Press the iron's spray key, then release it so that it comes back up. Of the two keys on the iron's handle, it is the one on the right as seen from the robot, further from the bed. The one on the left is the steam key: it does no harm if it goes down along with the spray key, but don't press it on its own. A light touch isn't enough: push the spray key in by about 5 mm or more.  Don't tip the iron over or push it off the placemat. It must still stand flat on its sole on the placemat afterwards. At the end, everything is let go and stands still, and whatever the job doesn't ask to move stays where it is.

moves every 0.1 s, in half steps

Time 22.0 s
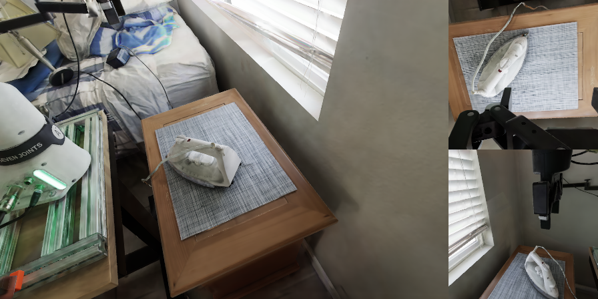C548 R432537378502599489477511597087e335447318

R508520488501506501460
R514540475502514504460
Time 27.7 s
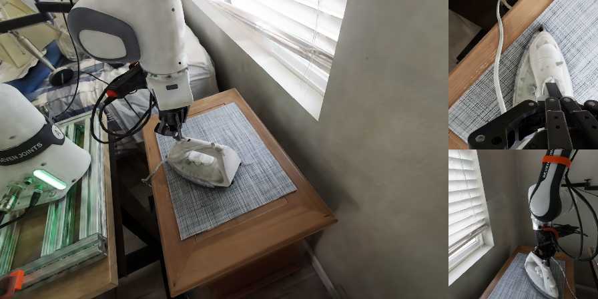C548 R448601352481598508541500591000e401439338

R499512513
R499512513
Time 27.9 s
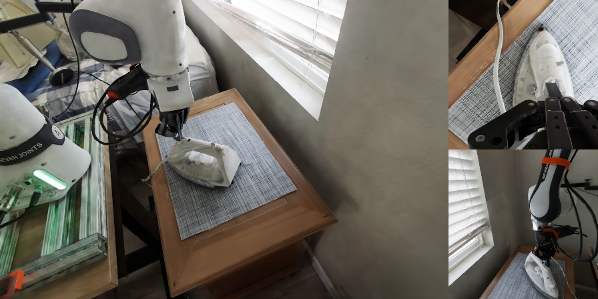C548 R448602352481598508541501591000e401439339

R498512514
R498514514
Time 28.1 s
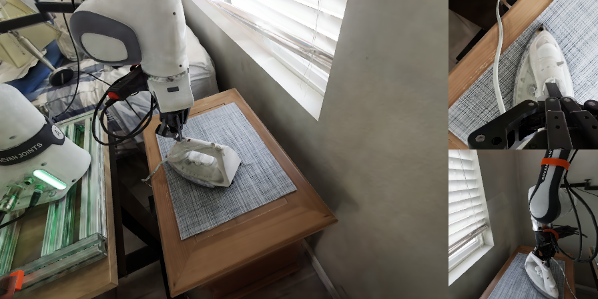C548 R448602352481598508541500591000e402440339

R498514514
R498516514
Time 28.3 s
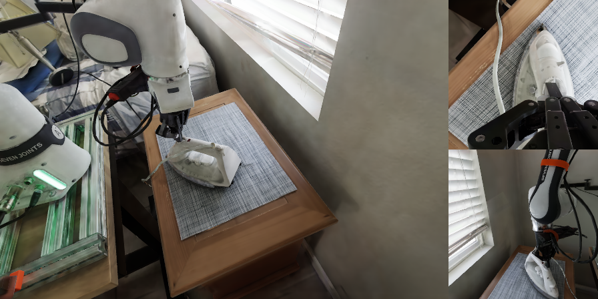C548 R448603352481598508541500591000e403440339

R498516514
R498518514
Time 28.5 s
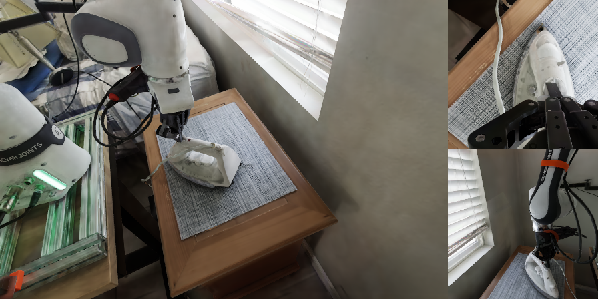C548 R448603352481598508541500591000e403440339

R498520514
R498522514
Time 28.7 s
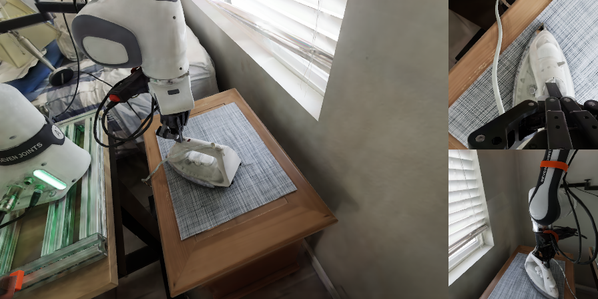C548 R448604352481598508541500591000e404440339

R499522513
R499522513
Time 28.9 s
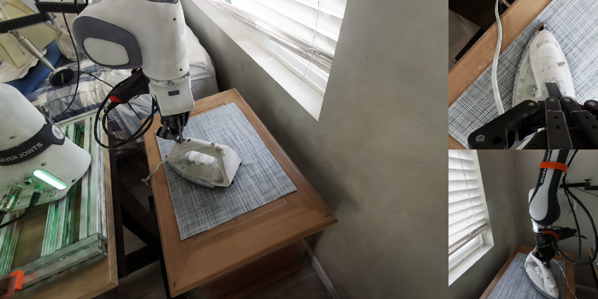C548 R448604352481598508541500591000e404440339

R500500500500500500500
hold
R500498500
R499496499
R499494499
R496492499
R496492499
R496468499
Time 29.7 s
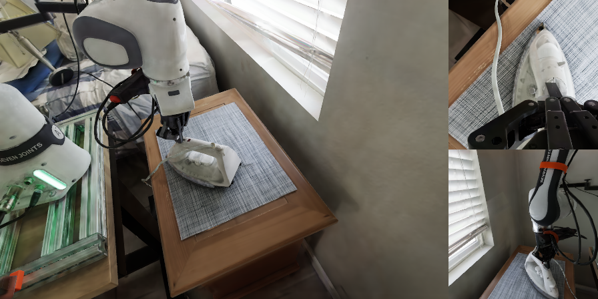C548 R448604352481598508541500591000e404440339

R496444499
R503404497500500500540
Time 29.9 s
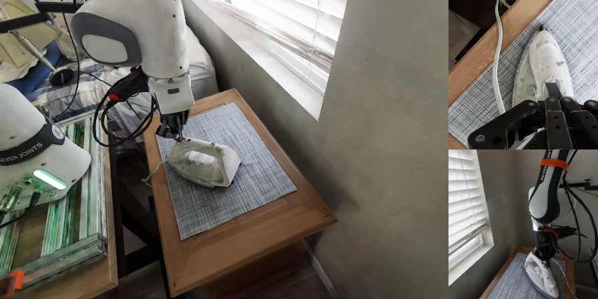C548 R448601352481598509541500591001e401439338

R509374492499500499540
R505362491499502499540
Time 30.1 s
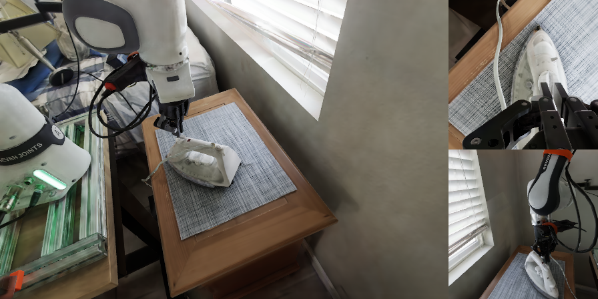C548 R450594352481598509540499592015e394437337

R498364490497502500540
R490388491497502500540
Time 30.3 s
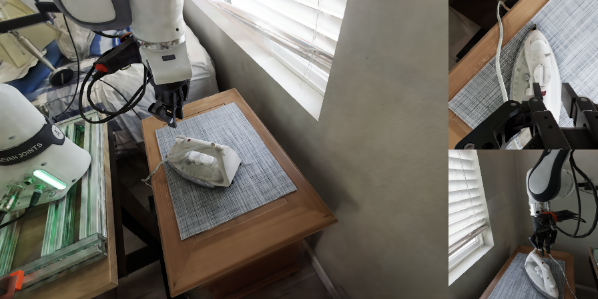C548 R451585352481598510540498592032e384435335

R485414492494502500540
R484446491494504500540
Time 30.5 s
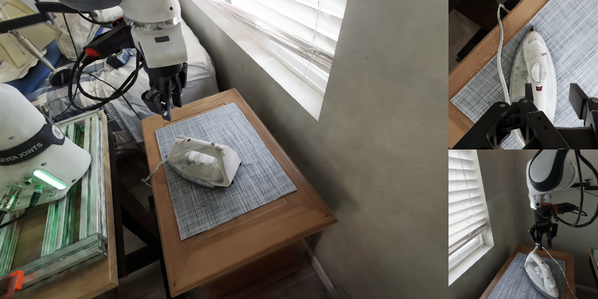C548 R451579353482598511540497592049e377435334

R482470490493504502540
R482486490495502503533
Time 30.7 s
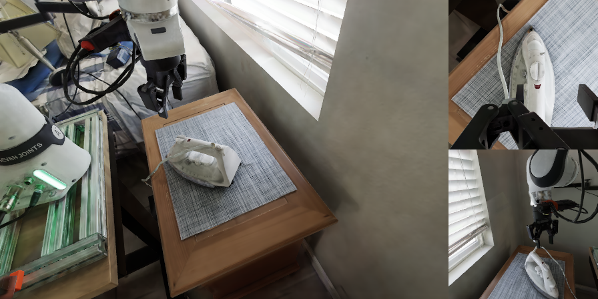C548 R451577353483598511540497592066e375435333

R481494488495502503525
R482496487495502503516
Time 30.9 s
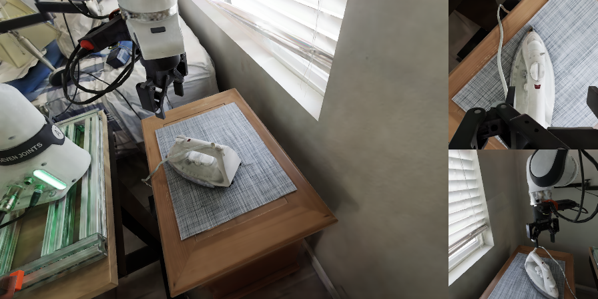C548 R451577353483598511540497592083e374435333

R484496488495502503508
R485496490495502503500
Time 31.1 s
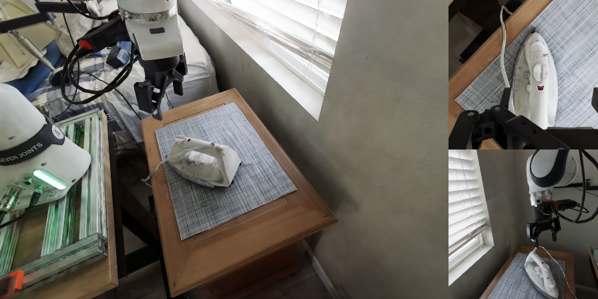C548 R450577352481598509540499592087e374435333

R490494494
R494496497
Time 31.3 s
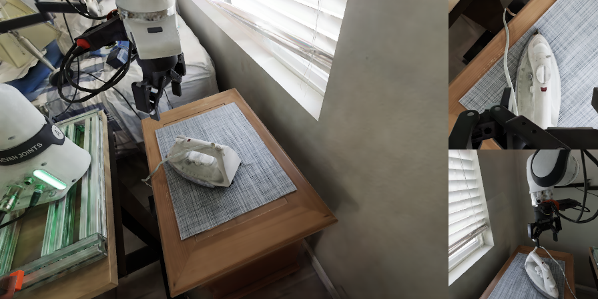C548 R449576351481598508541500591087e373435333

R497496500
hold
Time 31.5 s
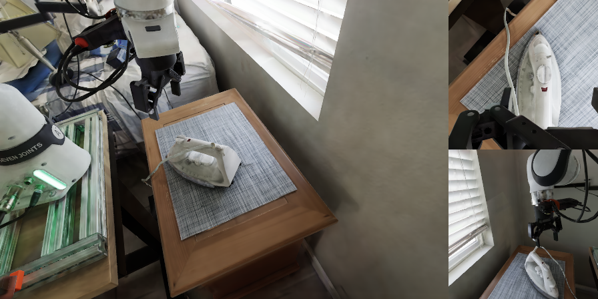C548 R449576351481598508541500591087e373435333

hold
hold
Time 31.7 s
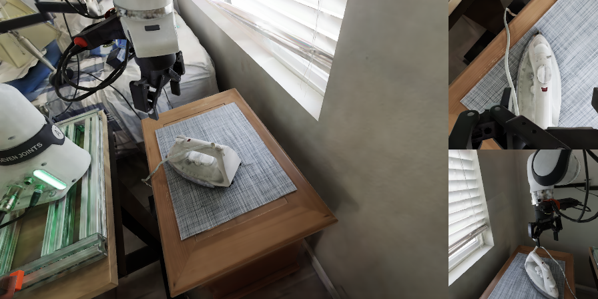C548 R449576351481598508541500591087e372435333

hold
hold
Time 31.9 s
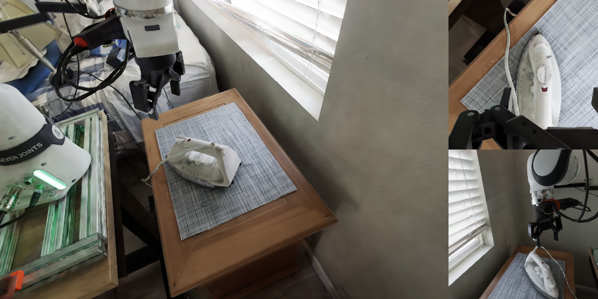C548 R449576351481598508541500591087e372435333

hold
hold
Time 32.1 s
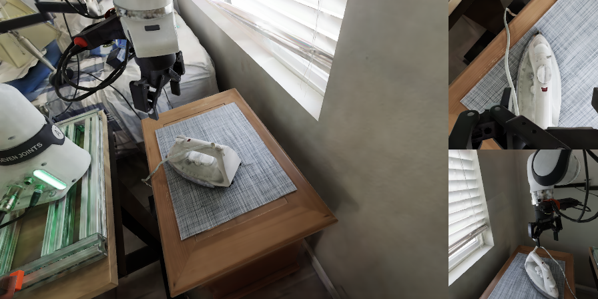C548 R449576351481598508541500591087e372435333

hold
hold
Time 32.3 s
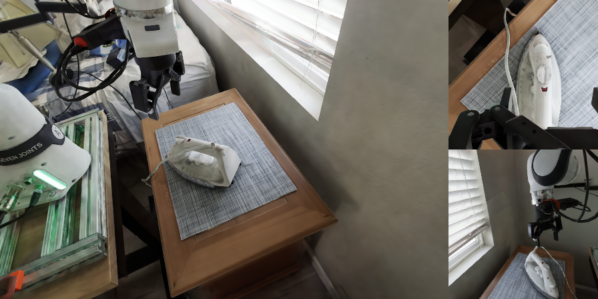C548 R449576351481598508541500591087e372435333

hold
hold
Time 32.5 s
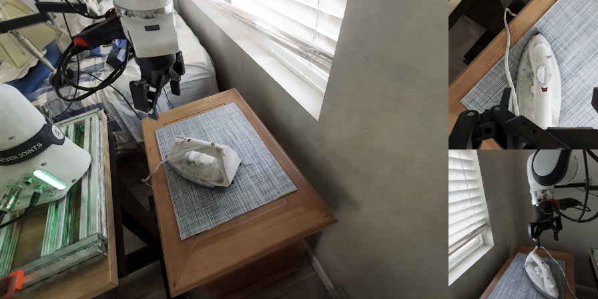C548 R449576351481598508541500591087e372435333

hold
hold
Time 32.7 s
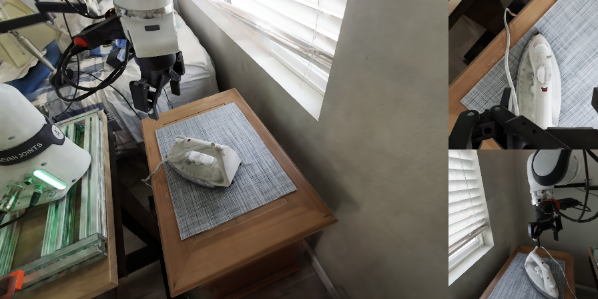C548 R449576351481598508541500591087e372435333

done
